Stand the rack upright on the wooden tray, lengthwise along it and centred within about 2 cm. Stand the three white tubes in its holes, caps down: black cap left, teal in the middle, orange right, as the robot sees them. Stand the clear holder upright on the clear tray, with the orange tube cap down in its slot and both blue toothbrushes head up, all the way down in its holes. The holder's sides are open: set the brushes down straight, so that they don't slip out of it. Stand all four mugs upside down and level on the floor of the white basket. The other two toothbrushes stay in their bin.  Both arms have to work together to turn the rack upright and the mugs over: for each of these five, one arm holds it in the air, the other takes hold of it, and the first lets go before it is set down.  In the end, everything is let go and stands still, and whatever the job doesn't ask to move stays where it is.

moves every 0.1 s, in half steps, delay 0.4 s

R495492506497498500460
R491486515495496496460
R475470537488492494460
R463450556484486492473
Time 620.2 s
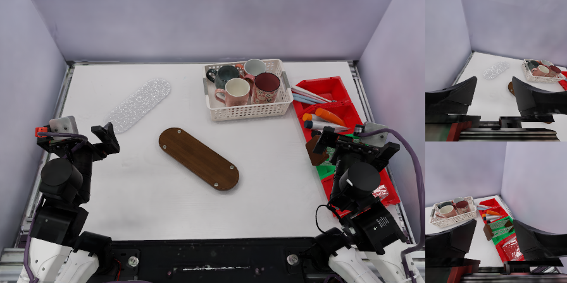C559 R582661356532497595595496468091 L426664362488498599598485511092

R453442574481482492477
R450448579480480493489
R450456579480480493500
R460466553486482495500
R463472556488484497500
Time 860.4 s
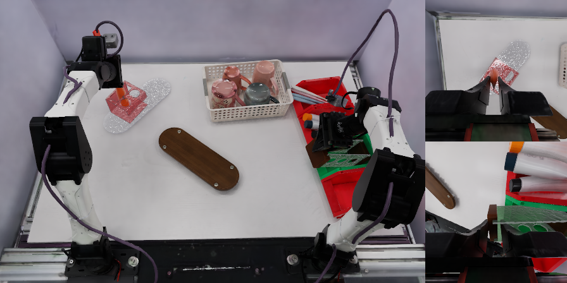C559 R578710371461587531592535517023 L421704430499572569600497504038

R503500498 L501514494
R503500498 L501514494
R503500498 L502512496
L500512497
L500510497
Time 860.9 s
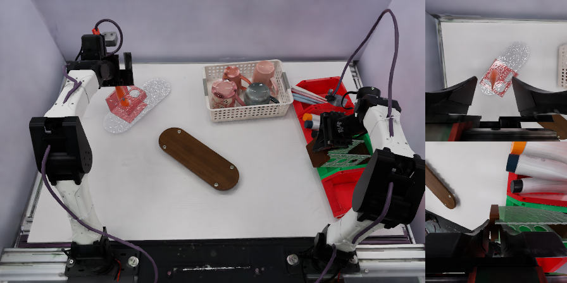C559 R578710371461586531592536517019 L421703431499571570600497504091

L500508500
L500500497
R503496500 L501492494
R501482502 L500478487
R502466503 L500468480
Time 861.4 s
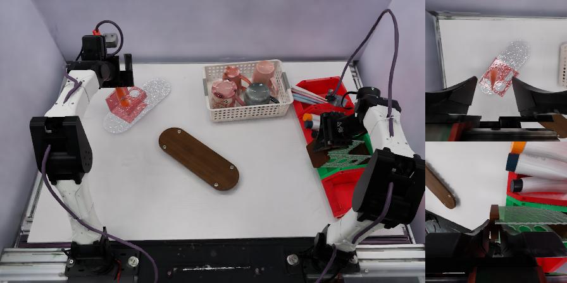C559 R578710371461587531592535517019 L421704430499573569600497504091

R501440504 L501444472
R499418508 L500420464
R496406505 L507390457507502502500
R493404498 L514364456511506504500
R490420493 L528360448510512507500
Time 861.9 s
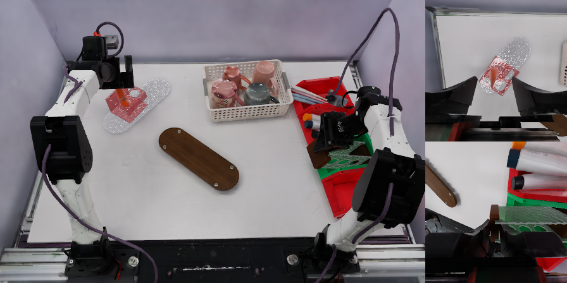C559 R578707370461587529592536516019 L421706428499575566600497504091

R486438488 L539374442507520510500
R484458489 L538402438501520512500
R473470491495502504490 L540420431498526514500
R462472496496504505490 L542428427497528515500
R453472498498506507490 L545428420498532517500
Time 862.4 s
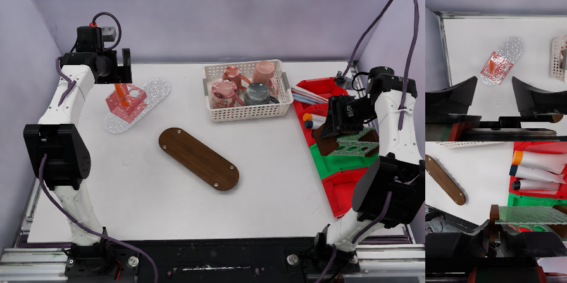C559 R579690371462587532592534517019 L425689422501574568600498500091

R464474502499504506490 L532434437501524514500
R450466501499508508490 L534434439504528515500
R435458497497510510490 L535440438502530516500
R422456494497510512490 L538446435502532516500
R413450486495512514490 L542448437503534518500
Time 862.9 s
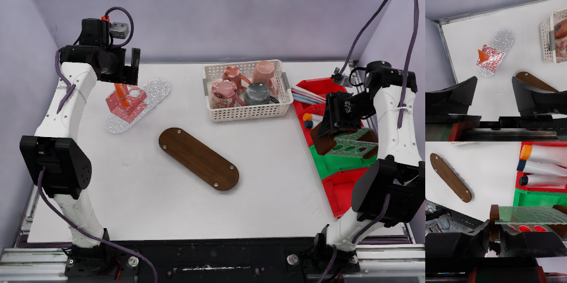C559 R574686369460588528592537514019 L434680412507577564599505484091

R414446480494516515490 L539452442505534516500
R409438474493518518490 L535456448505534516500
R426442479498514514490 L524466459504528515500
R423446476495516516490 L529472462504530515500
R419448474490518520490 L536474462505534516500
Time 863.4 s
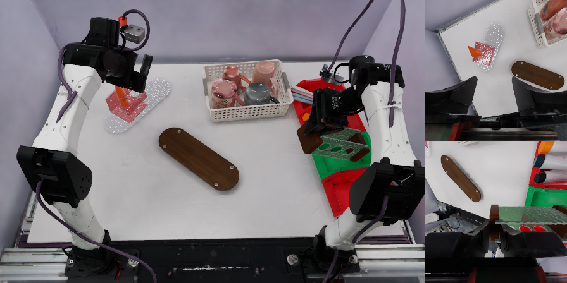C559 R562682368457587523590542507019 L442674403512578561594512467091

R419452474489516521490 L539474462507534515500
R410460478484520525490 L547472456506542518500
R408468485478524527490 L549474452507546520500
R406486496470526530490 L554478446504550522500
R406502509464528532490 L556480442504554522500
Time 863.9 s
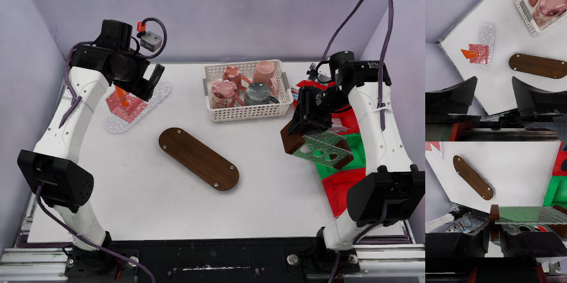C559 R548676364454587519588547496019 L449674398516580557585519450091

R410520521459530532490 L554484439505554524500
R411534525455530530490 L549482439507554522500
R412538520454530528490 L548482438507556522500
R413536514454530528490 L545488437507556522500
R415534510452528527490 L544494436504556522500
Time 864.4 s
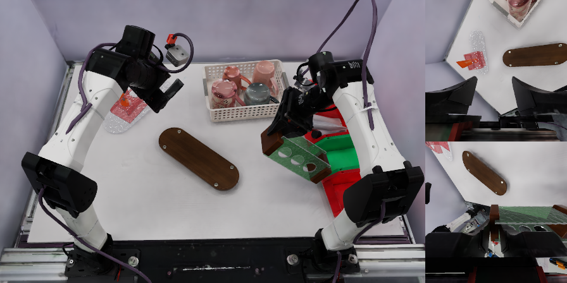C559 R535675363447584511581553474019 L461673391523582552564528428091

R415534507450528526490 L543496434504556522500
R415536505447528523490 L542496433504556522500
R417536501444528523490 L539494430506556521500
R422532494446526521490 L536494429506558521500
R427528493447524520490 L534494429506558521500
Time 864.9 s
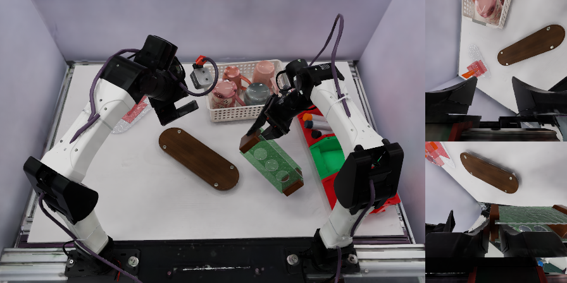C559 R523684367441581497569549447019 L472671382529584546533536413091

R439520489456520519490 L532494430506558521500
R446512489462518516490 L531496428505558519500
R460502488471512515490 L528498425506558518500
R469494489478508514490 L525496425506558518500
R476490488484504515490 L524496423508558517500
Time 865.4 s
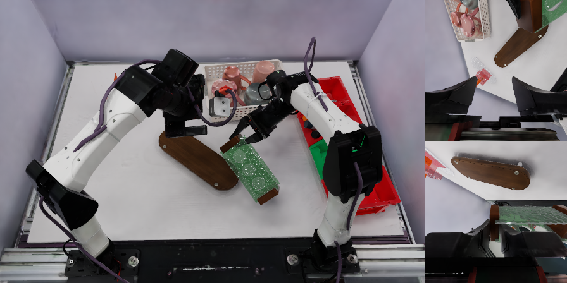C559 R513693368437576486559535427019 L481671373533586539502541409091

R479488486487502515490 L525496425508558517500
R481486485488502514490 L528506428508558517500
R481488485488502514490 L530514434506558518500
R483488485490500513490 L539530442505558516500
R486488488493500510490 L548540451507558515500
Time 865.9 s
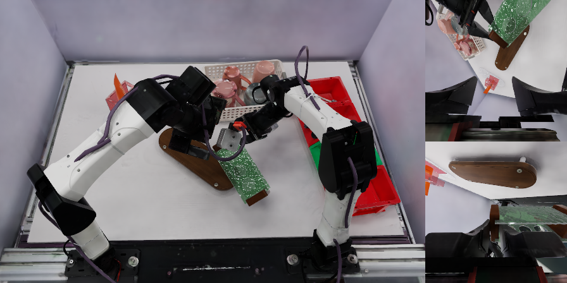C559 R509696369435574483554529421019 L489670363536588531467543416091

R492488493498500507490 L533536464504544512500
R498492497 L544542471505540509500
R500496500 L547546479505536506500
R502496499 L551554478502536506500
R503496500 L542550483502530506500
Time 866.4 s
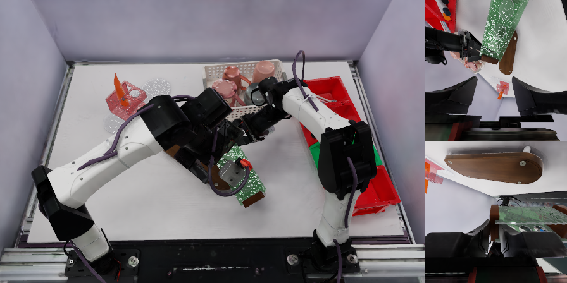C559 R507694367431569480551528419019 L498674352535591522435541436091

R502496499 L535540486501524504500
L530532487501522502500
L526532485500520503500
L523534485500518503500
L519532485498516504500
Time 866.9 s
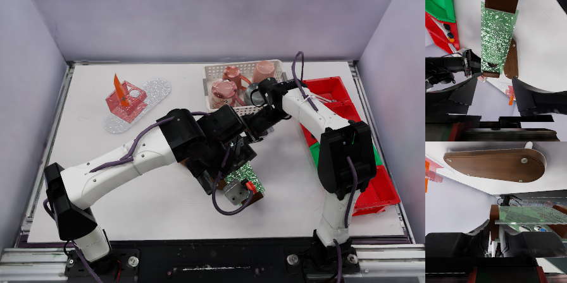C559 R507694367430568479551528419019 L505679350535592519424540448091

L515530486497514502500
L513528487497514502500
L512528486497514502500
L512528483497514502500
R501504502 L511526484497512502500
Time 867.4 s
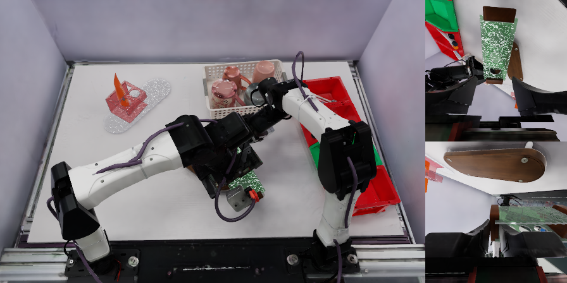C559 R507694367430568480551528419019 L510683348536592518420540456091

R501504502 L507524487497510502500
R501504502 L504520489497508502500
L503520490495506504500
L500520490494506502500
L500520490494506502500
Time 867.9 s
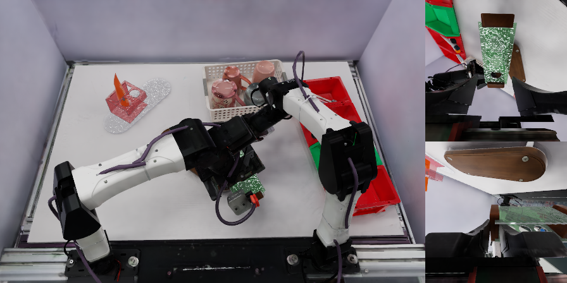C559 R507693367430568480551529419019 L511684348536592517418540460091

L498516491496504501500
L499506496
L500498497
L502494499
L500496500
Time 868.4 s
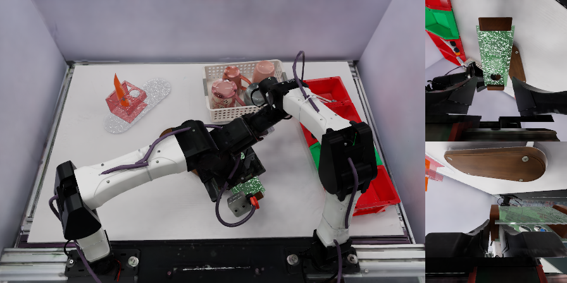C559 R507693367430568480551529419019 L512686347536592516416539461091

L497496500
L497496500
L497496500
L497494500
L497494500
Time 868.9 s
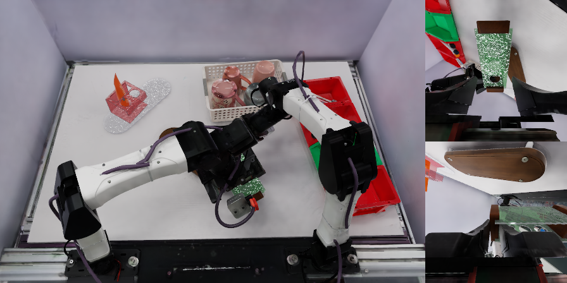C559 R507694367430569480551528419019 L512687346536592514416538461091

L497494500
L497494500
L497494500
L497494500
L498496501
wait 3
L501508502498502501500
L502514503497504500500
L508530504496504498500
L515542503495506496500
L516540505495504494500
L522532509498504494500
L521526511498502494500
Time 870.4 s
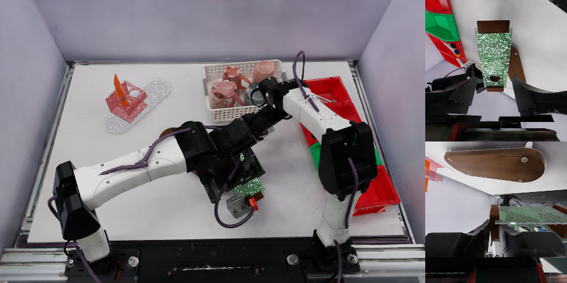C559 R507694367430569480551528419019 L512687346536592514416539462091

L521524511
L519528511
L516534511
L513532510
L512536509
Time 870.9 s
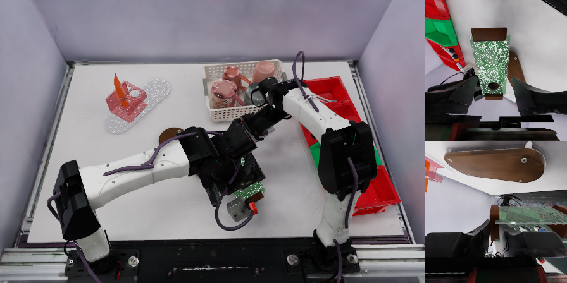C559 R507694367430569480551528419019 L514693346538592512416540463091

L515540509
L512540509
L510536507
L508532507
L506528505
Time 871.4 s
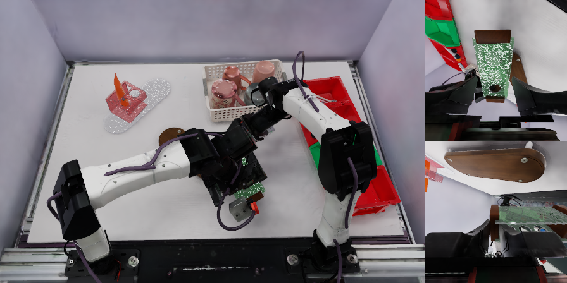C559 R507694367430569480551528419019 L515694346540591512417542463091

L506528505
L505528506
L504526505
L501518504
L500506503
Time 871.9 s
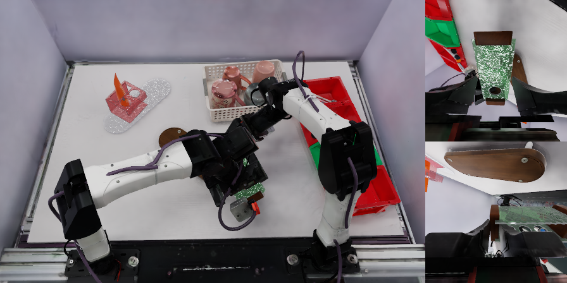C559 R507694367430569480551528419019 L516696347540591512417542463091

hold
hold
hold
L500498500500500500460
L500498500500500500460
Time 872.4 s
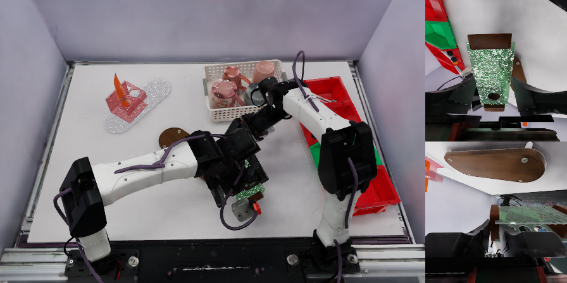C559 R507694367430569480551528419019 L517699347538592510416539463091

L500498500500500500460
L500498500502500499460
L500498500502500499460
L500498500500500500460
hold
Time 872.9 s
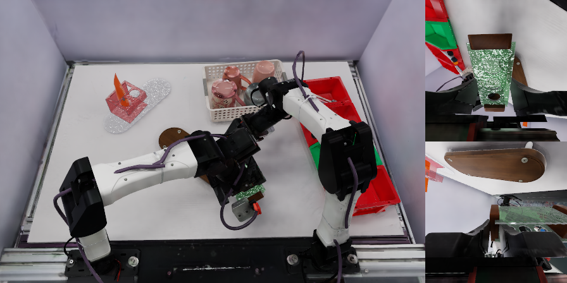C559 R507694367430569480551528419019 L517699347538592510416539463075

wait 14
R500500500500500500517
R500500500500500500517
R500500500500500500516
L504494505
R504498502 L508492507
R505494504 L508492507504500495490
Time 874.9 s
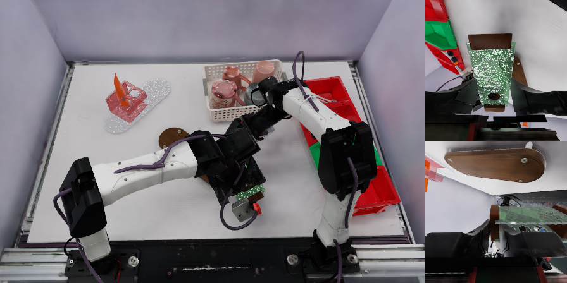C559 R507694367430569480551528419033 L516700347537592510415538463075

R519484508 L508494507
R531474511 L506494505
R545466513 L506494505
R554466514 L505496504
R555482513501502494500 L502496503
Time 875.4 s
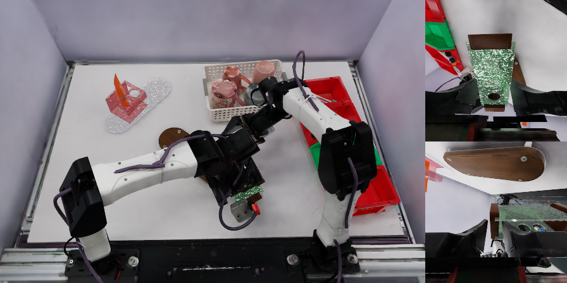C559 R507693367430569479551528419035 L516700347537593509415537463075

R555500513501506489500
R560528519507514480500 L495500506500498500490
R569544530514520472500 L490502510497496502490
R579554540520528464500 L479508529491490505490
R587556547525532460500 L471512545485486507490
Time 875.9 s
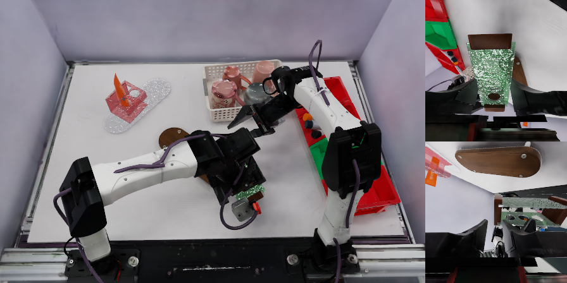C559 R514685371429569483549530418035 L517699347539592510416539463075

R570544542523528467500 L474512538485488507490
R567540544522528470500 L462522542477484510490
R567540544521528469500 L452530539471484512490
R569542543520530470500 L449528542469482512490
R574536544521532469500 L439530549466480511490
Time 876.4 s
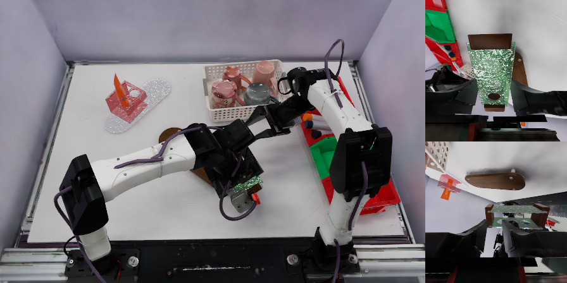C559 R526692376438579496541528413035 L514698355539591511419540456075

R578534546522534470500 L435530540463480508490
R578532546522534470500 L438528530462482506490
R584530547524536469500 L434530526459480506490
R589528547526538468500 L433530524456480506490
R581524543522536470500 L445528510461484505490
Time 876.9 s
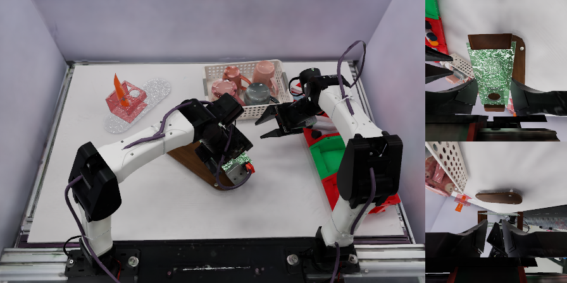C559 R536697382450586512532531410035 L505701368536593505426531440075

R590520545524540469500 L445536494458486507490
R597520547526544468500 L449542479456488509490
R583518539522536473500 L464534470462492506490
R592512540524540472500 L472536464465496510490
R596508542524542472500 L480532457467498510490
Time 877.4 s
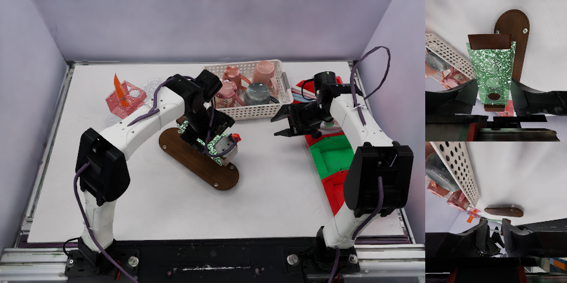C559 R547700387463589526520535409035 L494704378535594497436522427075

R584510534520536474500 L487524457472500509490
R584508531520536474500 L488520459475500507490
R579506530519534475500 L489514463479500506490
R576508527517534477500 L490510465481500505490
R567504524517528479500 L492512466481500505490
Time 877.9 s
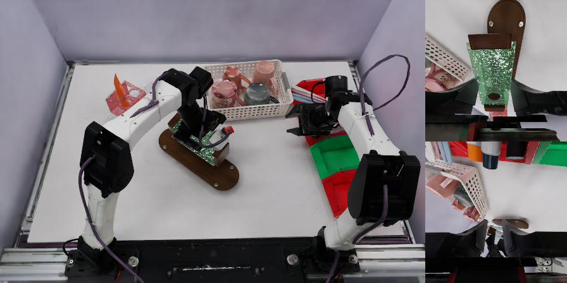C559 R559702391479589540507542409035 L489709379533594487439511421075

R561506524514526482500 L492512466481500505490
R554508521512522483500 L491510469484500505490
R550510519511520484500 L493508478488500504490
R549514518508518484500 L496504485492500503490
R545512516508518484500 L498502491
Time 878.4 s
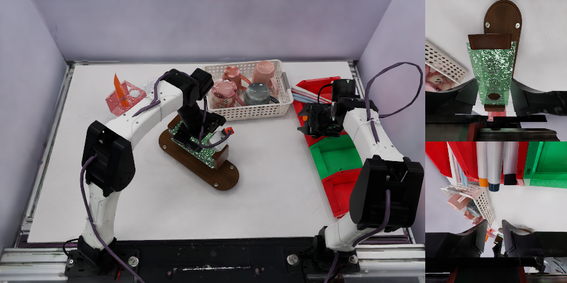C559 R569704395493588547496547412035 L488710377532593483439506421075

R541516517506516485500
R537522515503514488500
R534524514503512488500
R531524511501510489500
R530522510501510489500
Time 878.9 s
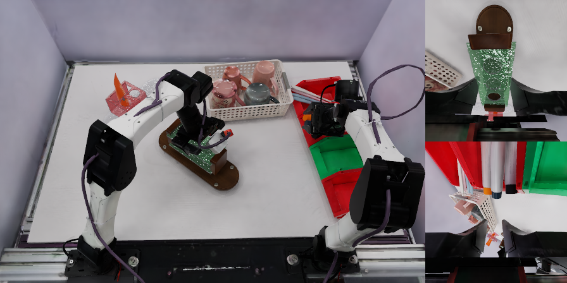C559 R572704397498587549493549413035 L487711374530593478439500421075

R529522508501510489500
R529520508501510489500
R529520508501510489500
R526518508503508490500
R518512507502506493500
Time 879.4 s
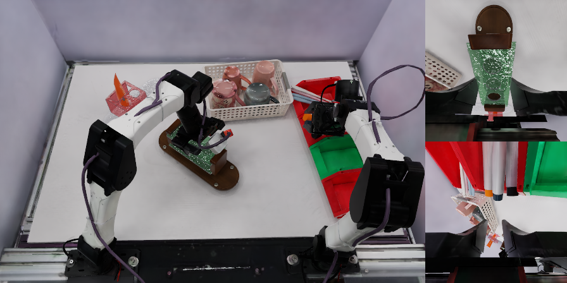C559 R573704397498587550492549413035 L487711374530593478439500421075

R509504505502504496500 L501498504
R504498505
hold
hold
R496498498
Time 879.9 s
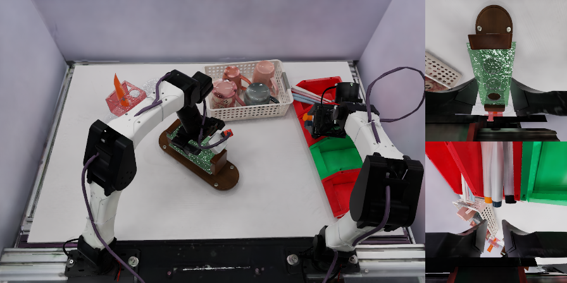C559 R576707398504587550491550414035 L487711374530593478439500421075

R496498498
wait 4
R497502500497498500500 L499504498
R497506502 L500508497
R496520508493494498500 L499518496
R497532512489492499500 L498528494
R497538520489492499500 L497534492
R497532522490492497500 L498530494
R497524520493492498500 L500522497500500497490
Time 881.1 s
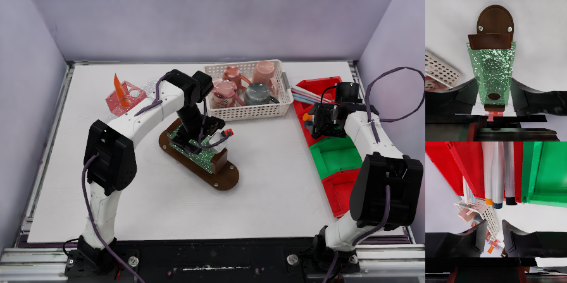C559 R577708398505587549490550414035 L488711374530593479439502421075

R496512518496492498500 L500516497
R495508516499494498500 L499512496
R494506515499494498500 L501510494
R494506515499494498500 L500510493
R495506516499494498500 L498510491
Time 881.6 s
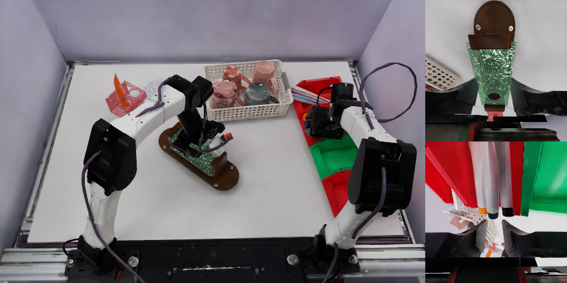C559 R577717400504591542491542410035 L487716374530593478439501421075

R494506515499494498500 L498508491
R493504513499494498500 L500508490
R493504513499494498500 L499508488
R494504512499494498500 L496508488
R494502512500494497500 L496508488
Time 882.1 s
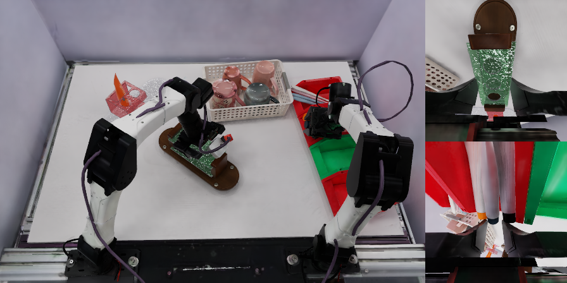C559 R577720402504592539491540409035 L488718374530593478439501421075

R495502509 L496506488
R495500509 L497506490
R495502509 L498506491
R495502509 L500506493
R495500509 L500506493
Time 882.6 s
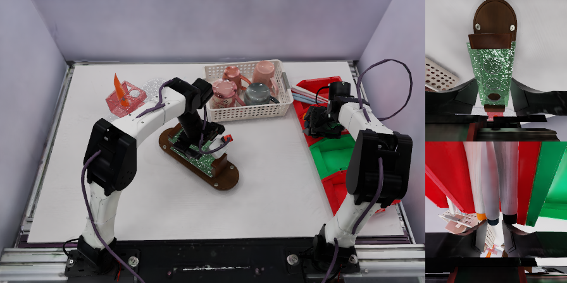C559 R577720402503592539492539408035 L488718374531593479439502421075

R499500508 L500506493
R504494505 L500506493
R506492505 L500506493
R505492504 L500506493
R505492504 L500506493
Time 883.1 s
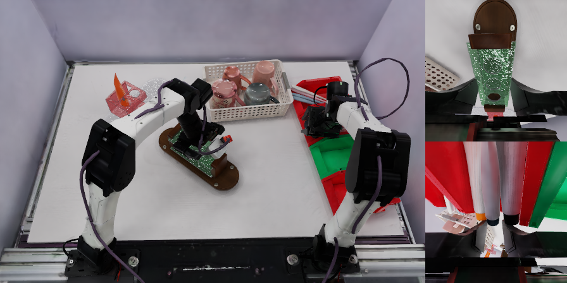C559 R576721403503593538494538408035 L488718374531593479439503421075

R505494504 L500506493
R505494504 L500506493
R505494504 L500506493
R505494504 L500506493
R504494502 L500506493
R504494502 L500506493
R502496503 L500506493
R502496503 L500506493
R501496502 L500506493
R501496502 L500506493
R501496502 L500506493
R501496502 L500506493
R501496502 L500506493
R501496502500502500465 L500506493496500501517
R502498499500502500465 L500506493496500501517
R500500497498500501474 L500506493496500501516
R499502496498500501474
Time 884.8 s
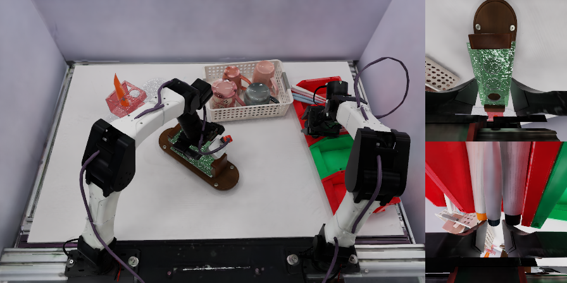C559 R576721403503592539495539408035 L488718374531593479439503421075

R498502497498500501474
R498500497
R498500497
R499502496
R498500497
